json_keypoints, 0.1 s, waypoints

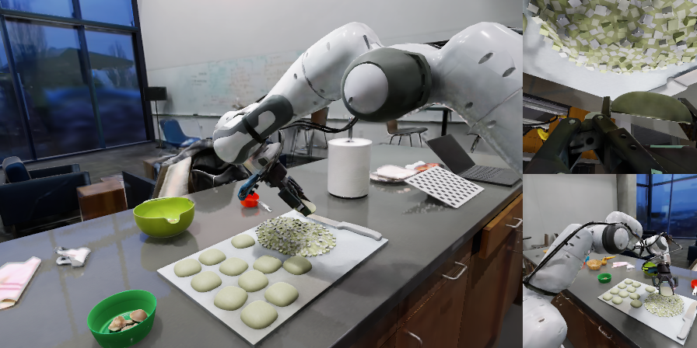R 591 -135 101, -55 -40 -73, 61 -79 -2, 65. Camera 51 507 429, 73 -64 -26, -67 -74 -4
{"arm": {"points": [656.7, -87.2, 189.4, 565.4, -101.8, 101.9, 616.9, -169.1, 100.4]}}

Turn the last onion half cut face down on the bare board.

{"arm": {"points": [644.8, -84.8, 234.0, 563.5, -98.1, 140.2, 609.0, -149.2, 133.3]}}
